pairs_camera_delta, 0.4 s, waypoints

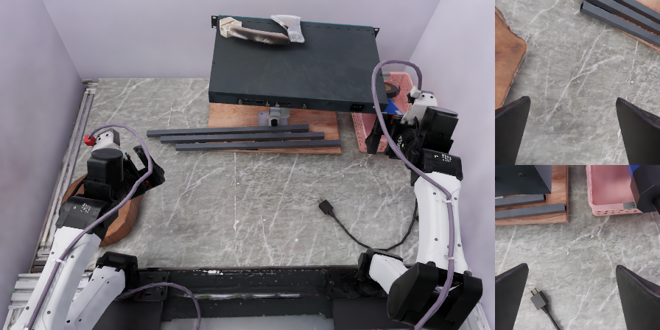R 351 -60 893, -5 -41 91, 99 10 10, 88. L -256 29 876, 4 -37 93, 90 -39 -19, 88. Camera 958, 2 -52 -85

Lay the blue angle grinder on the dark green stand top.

R: position x=+108 y=-28 z=+43 rotation rx=-11.1 ry=+4.0 rz=-8.3
